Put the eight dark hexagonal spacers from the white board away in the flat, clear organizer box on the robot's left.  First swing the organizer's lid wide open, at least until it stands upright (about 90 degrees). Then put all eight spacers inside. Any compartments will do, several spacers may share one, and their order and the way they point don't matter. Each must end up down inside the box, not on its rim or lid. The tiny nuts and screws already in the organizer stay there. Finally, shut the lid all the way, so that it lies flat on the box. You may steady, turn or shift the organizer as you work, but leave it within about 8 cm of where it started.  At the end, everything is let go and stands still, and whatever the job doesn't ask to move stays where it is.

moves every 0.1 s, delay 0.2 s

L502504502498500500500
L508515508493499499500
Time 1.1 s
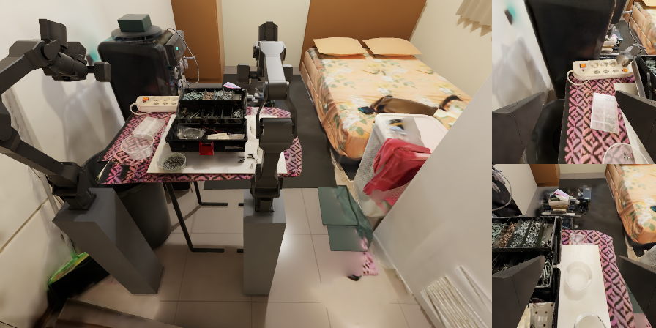C545 R514594459498565576600503500086 L361592458500562579600500499086

L516530514487499498500
L524544518481498498500
L531555518477497499500
L536563514475497502500
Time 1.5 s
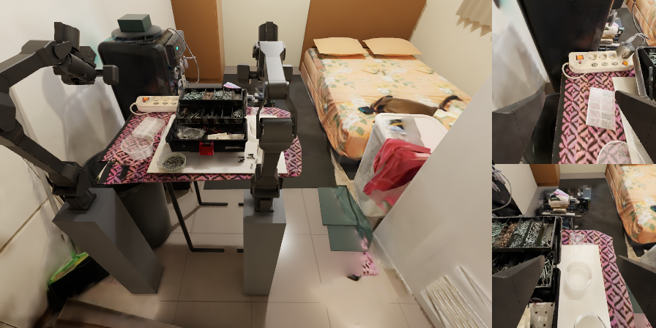C545 R514595459498565576600503500086 L366600462501571570600499499086

L538567508474497505500
L537567502476497507500
L533562497479497509500
L528553494483497510500
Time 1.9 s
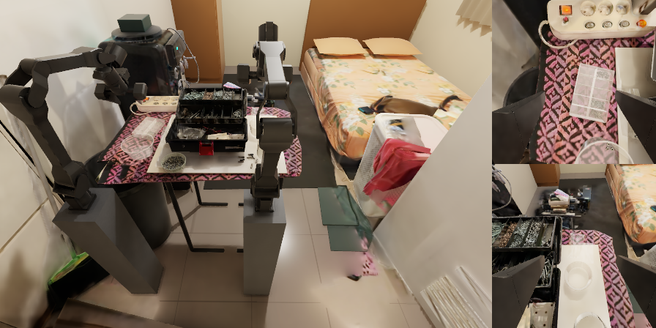C545 R514595459498565576600503500086 L381626467496591541600503503086

L521540493487498509500
L512524495493499505500
L503509498497499502500
hold
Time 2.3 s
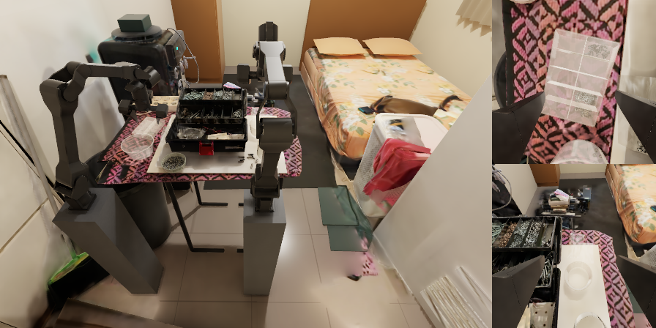C545 R514595459498565576600503500086 L391646464484597519599515504086

hold
hold
hold
hold
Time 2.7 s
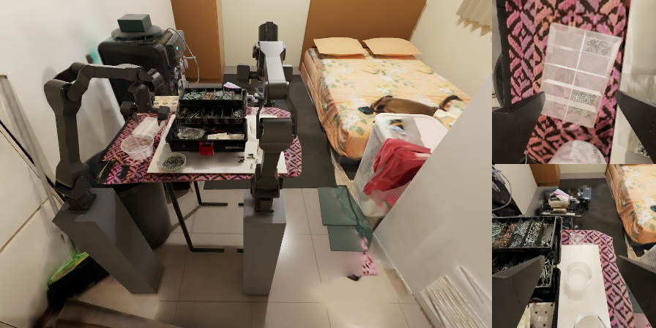C545 R514595459498565576600503500086 L392647464483597518599517504086

R500500499499500500460 L500504500
R499500497499500500460 L499508499500500502500
R499500495498499500460 L499510498
R499499493497499499469 L499510498
R498500491496498499491 L499508499
R499500491496498499500 L499508499
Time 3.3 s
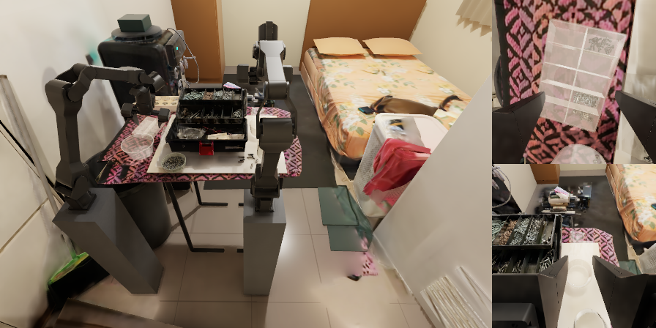C545 R514595458498567574600503500026 L391650464481597518598518504086

R499500491496498500500 L498506500500500502500
R498501490496499500500 L497504500500500504500
R498501490496499499500 L496501501500500505500
R498502491496499499500 L496499501500500506500
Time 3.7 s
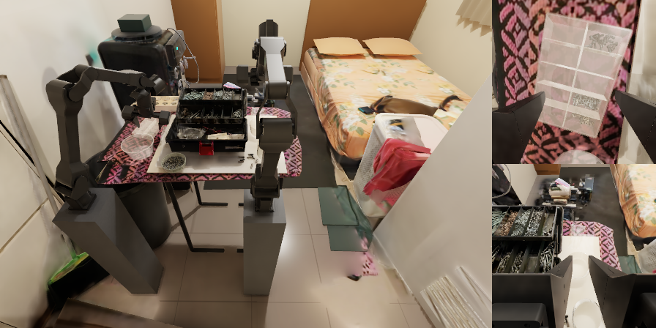C545 R514595454497572570600502503019 L391652464480596518598520504086

R498501491496498499500 L496498501500500506500
R498501490496498499500 L496498501499500507500
R499502490496498499500 L496498501499500507500
R499502491496499500500 L495498501500500506500
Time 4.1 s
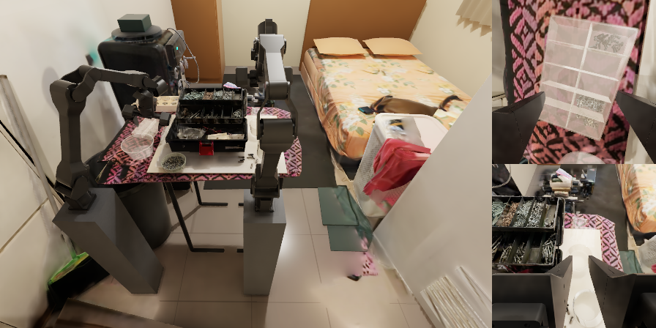C545 R513596450496576565600501504019 L390652464472594518596528504086

R498503491496499500500 L496498501500500506500
R498502490496498499500 L496497501500500506500
R498504490495498499500 L495498501500499504500
R498503490496499499500 L495499501
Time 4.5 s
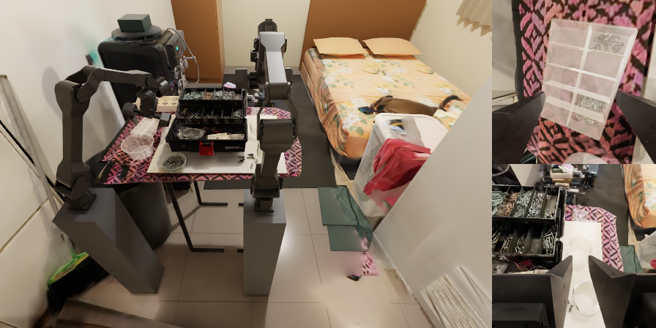C545 R513597446496579561600500506019 L388651464464592518593536503086

R498503491496499500500 L496499501
R499504490496498500500 L497498501
R499505490495498499500 L497497500
R498505490495498499500 L497496501
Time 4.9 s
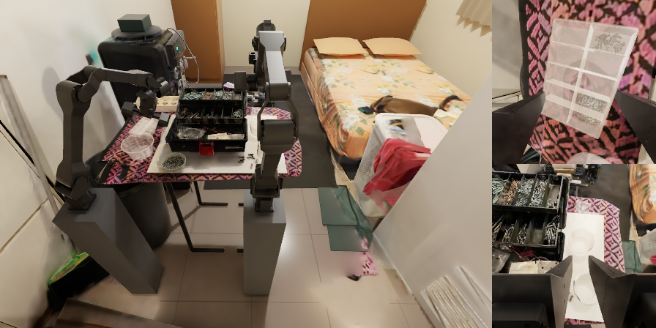C545 R512598442495583556600500508019 L387651465462591517592538504086

R498504491496499499500 L497496500
R499504491496499499500 L497497501
R498505490496498499500 L497496501
R498506490496498500500 L496496501
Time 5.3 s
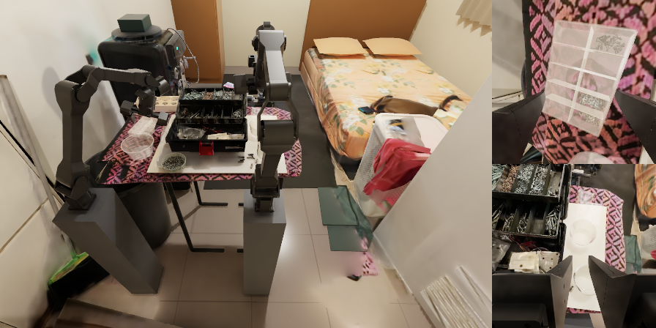C545 R511600438495586551599500511019 L386650465462591517592538504086

R499506491496498500500 L497496500
R499506491496499499500 L497496500
R498507490496499499500 L497495501501504500500
R498507490496499499500 L496495503502508499500
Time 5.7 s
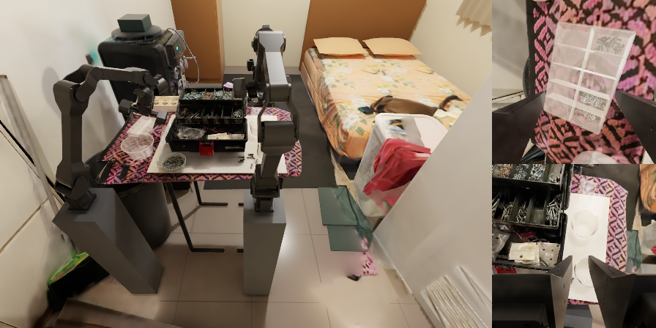C545 R511602435495589545599499513019 L384648465462591517592538504086

R499505492496499500500 L496495504503510499500
R499504494497499500500 L496496503504510500500
R499503495 L497496503504510501500
R499504495498499500500 L497497503504510501500
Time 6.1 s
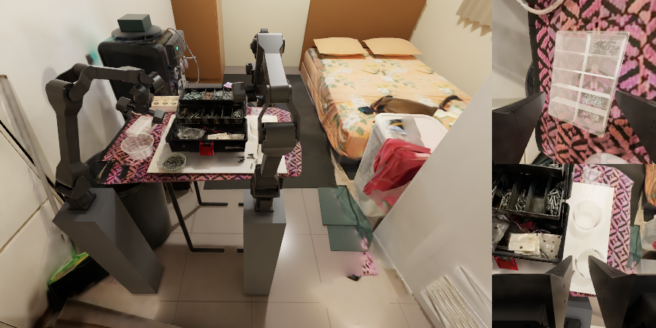C545 R510604431495591541599499514019 L383646466465591524593537496086

R499503495498499499500 L497497503504510500500
R499504495498499499500 L497496504504509499500
R499504495498499500500 L498496503503510499500
R500503495498499500500 L498496503503510499500
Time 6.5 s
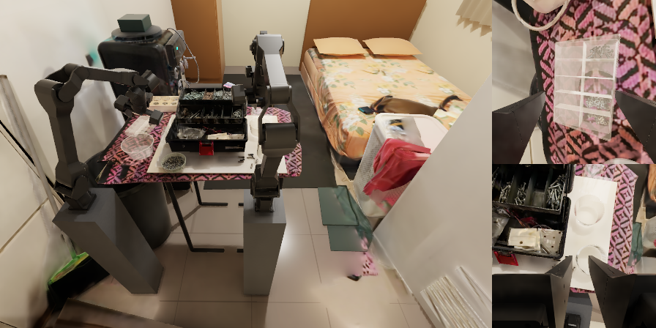C545 R510606429495592538599499516019 L382645468469589534591538485086

R499505493497499499500 L497495503502509500500
R499507491496499499500 L496493503501507500500
R499509490495499499500 L494490503500504500500
R499509490495499500500 L494490502
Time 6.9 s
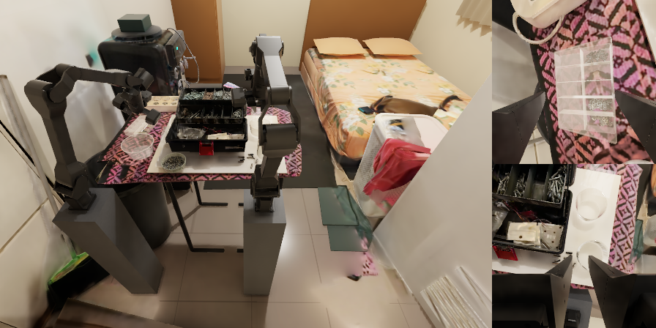C545 R510608427495594535598499517019 L381643469474588540589538475086

R498509490496498500500 L492489501
R498509490496498499500 L492489502
R498509490496498499500 L491488502
R498509491496499499500 L491489502
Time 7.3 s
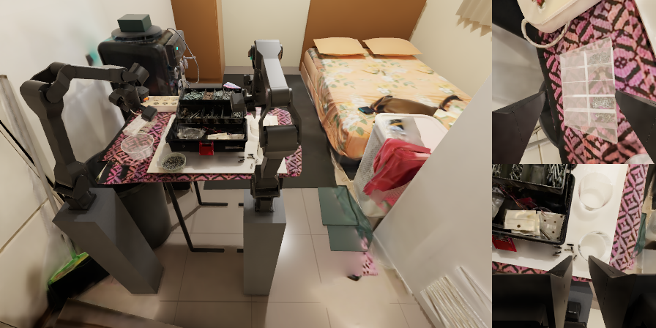C545 R509611423495596529598499519019 L378639470475588541589537473086

R499506494 L495493501
R499506494497499500500 L493493501
R499507492497499500500 L491491501
R499509490496498500500 L489490502
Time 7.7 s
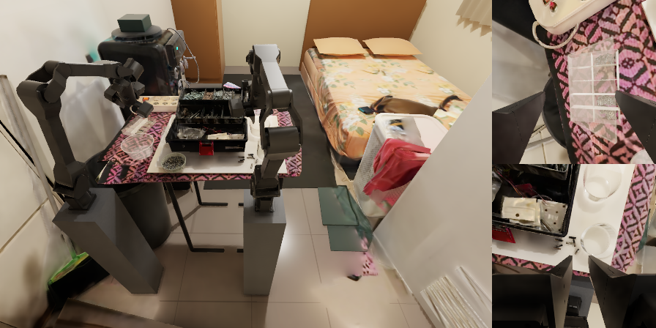C545 R508614420496597524598499521019 L375636471475588541589537473086

R499510491496498499500 L489491503
R499507494497499499500 L493494502
R499506495498499500500 L494496501
R499506495498499500500 L493495501500499500500
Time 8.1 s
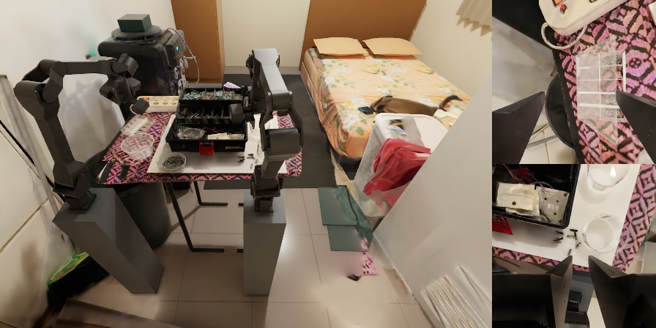C545 R508618416496598519597500523019 L371632472476588541589537473086

R499506494497499500500 L492494502
R499504496 L494496501
R500503497 L494497500500499500500
R499504497499500500500 L494498500
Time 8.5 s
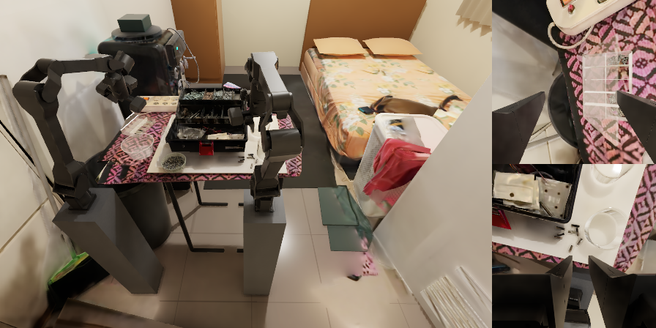C545 R508620414496599516597500524019 L369630472475588541589537474086

R499504496 L494497501500499499500
R499503496498499500500 L494497501
R499503497 L495497501500499499500
R500502498 L496497501
